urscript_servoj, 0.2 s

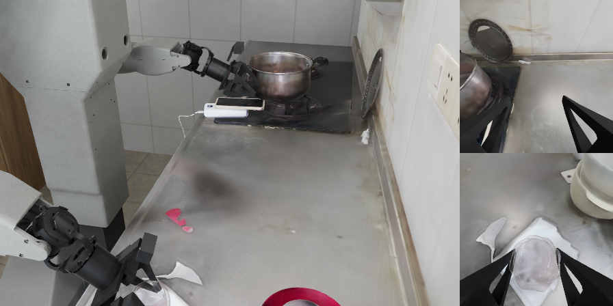R joints 44 -47 -9 107 -42 -20 3, 357 -459 33, 68 12 -72, 17 -99 0, 69. L joints -32 4 2 -126 4 27 1, 439 238 177, 92 -3 -39, -3 -100 -1, 89. Camera 583 -934 619, -16 86 -49, 98 18 0
servoj([0.7705, -0.8187, -0.1535, 1.8664, -0.7296, -0.3475, 0.0465]) # right
rq_move(60) # right
servoj([-0.5551, 0.0752, 0.0406, -2.1963, 0.0737, 0.4668, 0.0151]) # left
rq_move(2) # left

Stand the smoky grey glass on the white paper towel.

servoj([0.7715, -0.8170, -0.1545, 1.8665, -0.7303, -0.3433, 0.0474]) # right
rq_move(0) # right
servoj([-0.6123, 0.0750, 0.0727, -2.2072, 0.0860, 0.4273, 0.0207]) # left
rq_move(3) # left
